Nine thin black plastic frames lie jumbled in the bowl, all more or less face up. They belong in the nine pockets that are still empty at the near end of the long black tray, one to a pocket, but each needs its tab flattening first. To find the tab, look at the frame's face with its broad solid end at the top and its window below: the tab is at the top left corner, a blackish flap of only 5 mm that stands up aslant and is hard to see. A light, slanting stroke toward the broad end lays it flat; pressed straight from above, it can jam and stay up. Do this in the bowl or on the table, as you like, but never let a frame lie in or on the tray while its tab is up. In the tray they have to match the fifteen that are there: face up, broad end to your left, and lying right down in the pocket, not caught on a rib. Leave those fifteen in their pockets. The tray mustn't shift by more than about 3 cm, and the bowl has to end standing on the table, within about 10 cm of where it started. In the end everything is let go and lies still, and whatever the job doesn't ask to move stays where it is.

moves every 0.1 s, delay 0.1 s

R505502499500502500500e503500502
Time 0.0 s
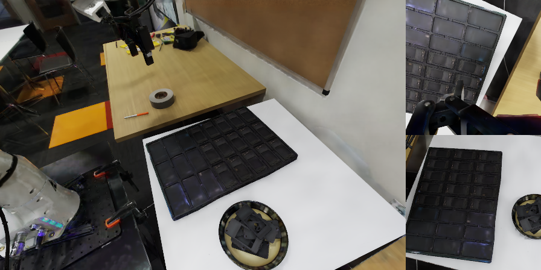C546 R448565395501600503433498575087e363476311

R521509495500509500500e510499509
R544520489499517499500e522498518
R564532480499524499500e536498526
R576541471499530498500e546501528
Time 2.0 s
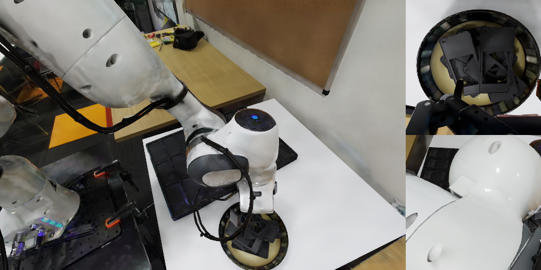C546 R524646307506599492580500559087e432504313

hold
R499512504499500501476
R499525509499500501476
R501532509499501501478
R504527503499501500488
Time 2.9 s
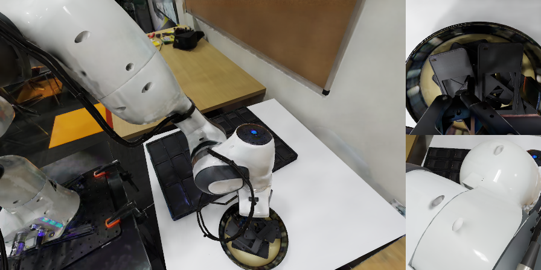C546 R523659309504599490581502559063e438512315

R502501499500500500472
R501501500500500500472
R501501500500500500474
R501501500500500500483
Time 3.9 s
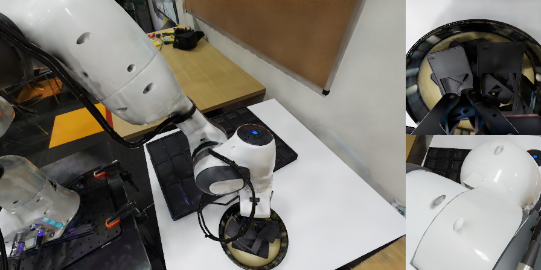C546 R524658310504600491581502559051e438512314

R499479499509500504490
R500493499503500501490
R498506507
R500502504
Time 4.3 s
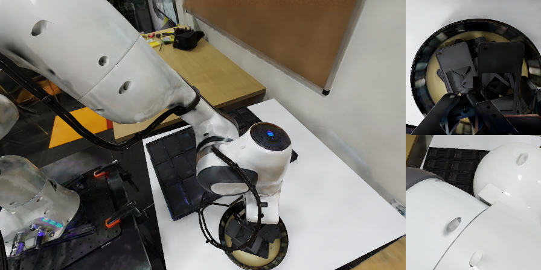C546 R523652310500600500581500559051e435508308

R501497497
hold
R499501503
hold
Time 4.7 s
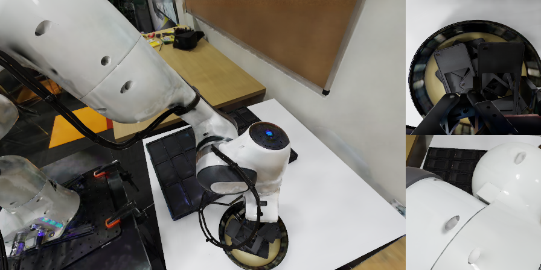C546 R523652310500600500581500559051e435508309

hold
hold
R487501497
R475501493500502500490
R467500490
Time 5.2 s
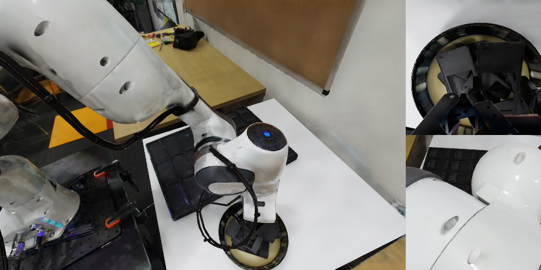C546 R520652309499600500582501558051e435507309

R468498491500503499490
R469500492
R469501492500502500490
R469501492500502500490
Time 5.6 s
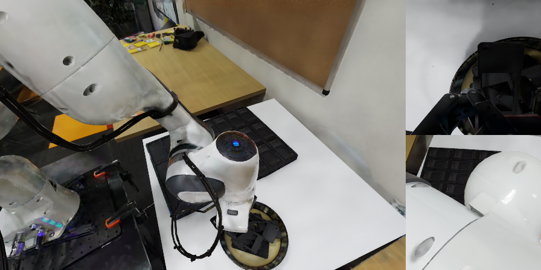C546 R505653305500600500584500555051e429501307

R470501492500503500490
R469502492
R470502492500502499490
R470503491500502499490
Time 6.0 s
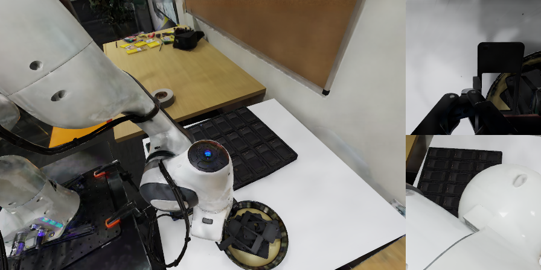C546 R493654301500600500586500551051e425497306

R469504492500503500490
R470505492
R472506492500502500490
R473511492500502499490
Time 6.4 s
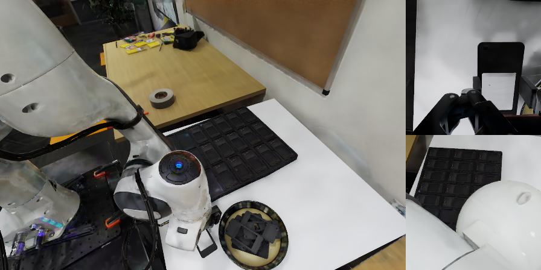C546 R481656298499600500588501548051e423496304

R474515492500502499490
R482522495500502499490
R490528497500502500490
R498528499500502500490
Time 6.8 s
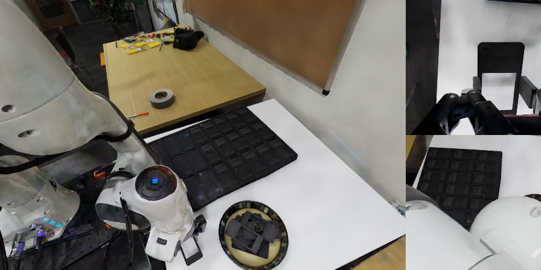C546 R473663295500600500589500545051e425498303

R501524500500502500490
R502515500
R501510500
R502506499
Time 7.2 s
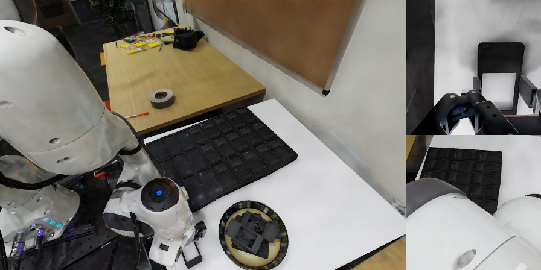C546 R472672295500600500590500543051e432505301

R501505500
R501503500499500500514
R501501500499500500512
R501500500500500500512
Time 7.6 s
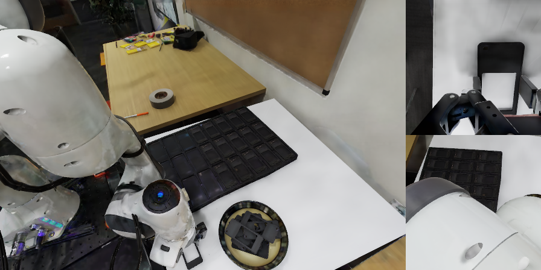C546 R472674295500600500590500543058e433507302

R501500500500500500505
R500495500
R500490501
R501490510
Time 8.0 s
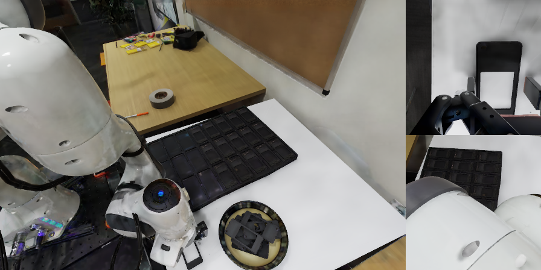C546 R473672295500600500590500543063e433506303

R502494518500501500500
R502500516
R500501512
R498501508
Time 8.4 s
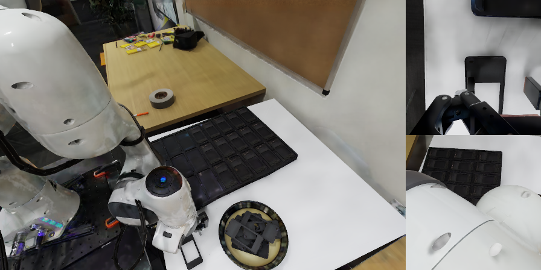C546 R473671301500600500590500543063e432504306

R498502512
R499501511
R499503505
R498504503
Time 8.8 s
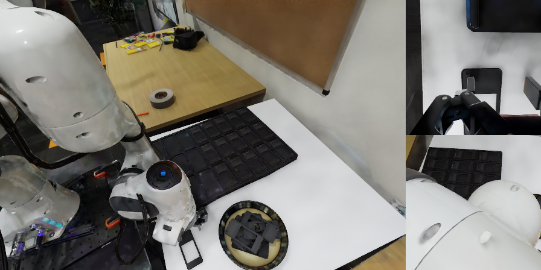C546 R473671305500600500590500543063e432505309

R498504503
R499504503
R499503502
R498505502
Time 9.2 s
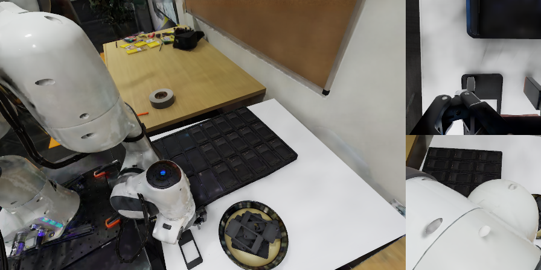C546 R472673306500600500590500543063e433506309

R499505502
R500503501
R500503501
R500503501
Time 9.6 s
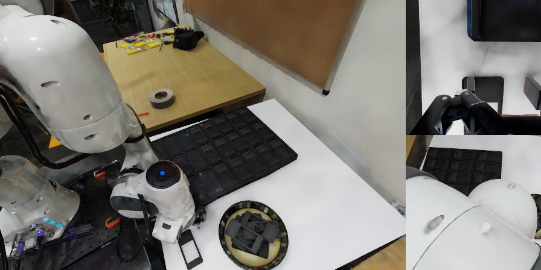C546 R472673307500600500590500543063e433506309

R500503501
R500502501
R500502501
R500502501
R500502501
R500498501
R500494501
R500493493
R499494484
R499497478
R499498479
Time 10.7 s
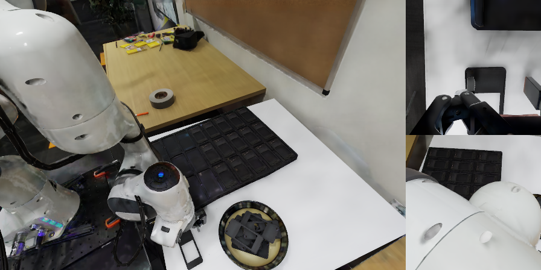C546 R472671303500600499591500542063e432505308

R500500484
R500502486
R500505492
R501508497
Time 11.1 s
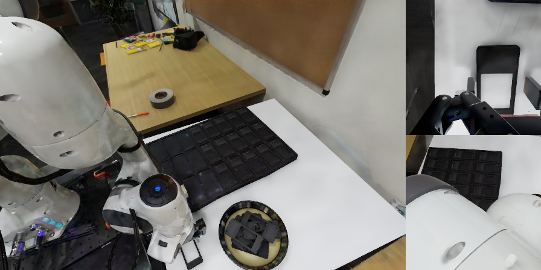C546 R472671296500600499591500542063e432505303

R501507502
R501504501
R501501500500500500472
R501501500500500500472
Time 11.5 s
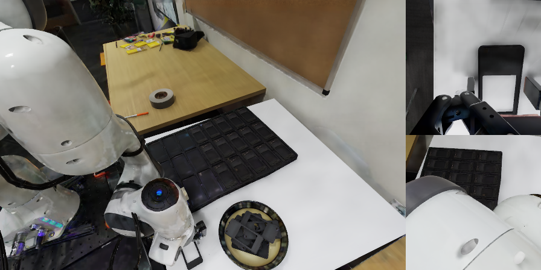C546 R472674296500600500590500543062e433507302

R500501500500500500474
R500501500500500500484
R500501500500500500484
R500501500500500500484
R500490500
R500479500
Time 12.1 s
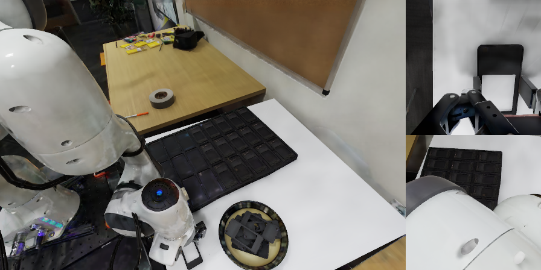C546 R472673296500600500590500543051e431504303

R499463500
R498455501
R498472500
R498491500
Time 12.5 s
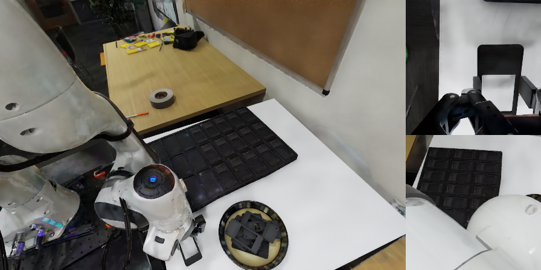C546 R472658296500600499591500542051e424497304

R499505500
hold
R501498500
R500498500
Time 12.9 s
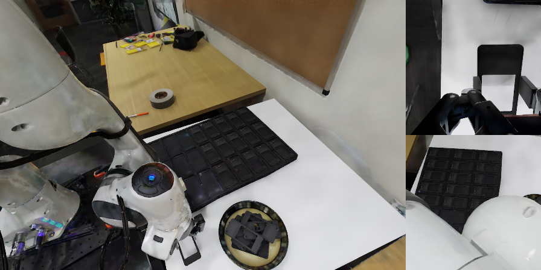C546 R472660296500600500590500543051e423496304

R499498500
hold
hold
hold
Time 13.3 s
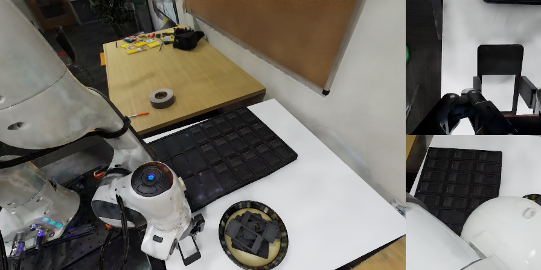C546 R472659296500600500590500543051e422495304

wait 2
R502500505e501500502
R508500518e503501509
R516501538e507503519
R522501558e509505531
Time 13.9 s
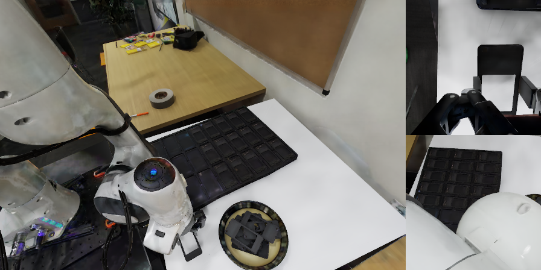C546 R474659301500600500590500543051e423495307

R522502574e510506539
R518502586e507507545
R511502596e503507550
R502502603e498508553
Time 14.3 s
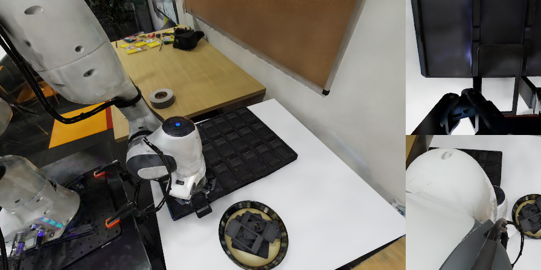C546 R482659339500600500590500543051e424498325

R491501605e493508553
R481500602e487507551
R474500594e484507547
R470501583e483507541
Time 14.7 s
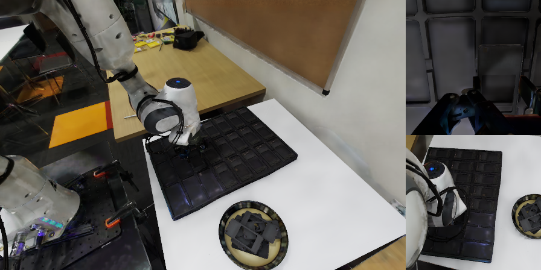C546 R475659377500600500590500543051e421500343

R470501567e484506533
R476501547e486505524
R486501526e492503514
R497501508e498502506
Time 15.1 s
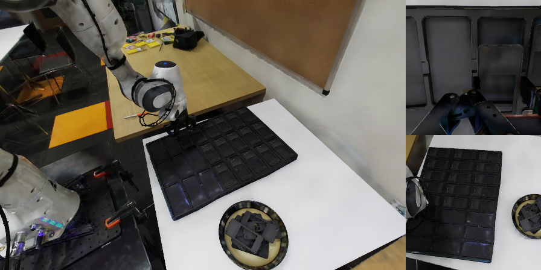C546 R462659404500600500590500543051e415502355

R502502500
R502501499
hold
hold
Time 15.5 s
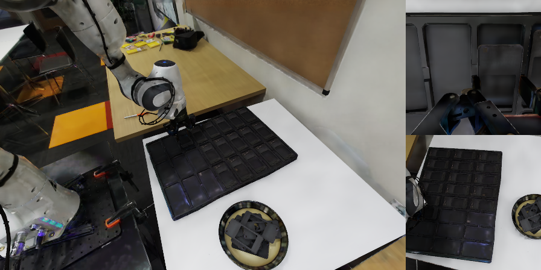C546 R463659404500600500590500543051e414502356

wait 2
R501504504
R500507506
R500510508
R500509508
R501508505
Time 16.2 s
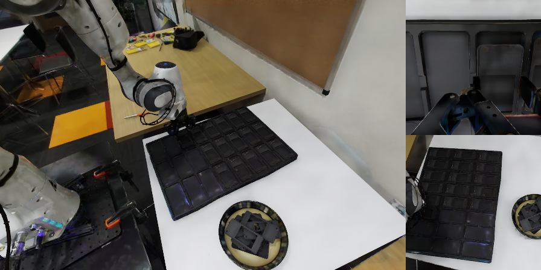C546 R463662407500600499590500543051e415505358

R501508502
R501507500
R501505500
R500501500501500500514
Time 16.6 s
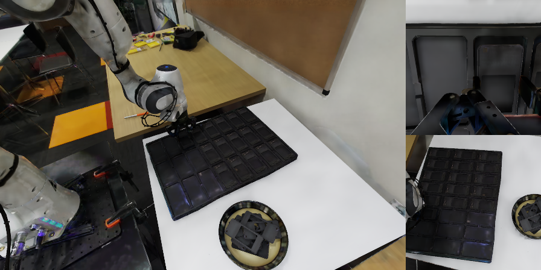C546 R463665407500600499590500543051e416507360

R500500500501500500513
R500501500500500500513
R500501500500500500505
R500489500
